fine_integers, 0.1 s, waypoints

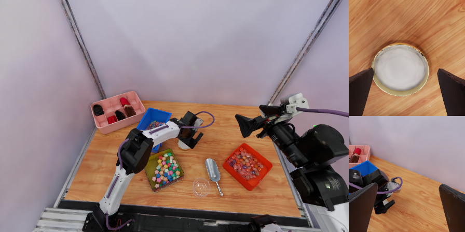R 281 -200 463, 89 45 9, 44 -89 10, 91. L 427 -22 35, 39 -32 -86, -62 -78 0, 91. Camera -92 31 849, 66 3 -75, 7 -100 2
28133,-20037,46279,-18825,-5435,-20995,9120,42654,-2182,3461,27128,-9476,7359,9073

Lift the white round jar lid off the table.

28133,-20038,46289,-18822,-5434,-20999,9120,42882,-1373,1470,27456,-9325,6941,9073
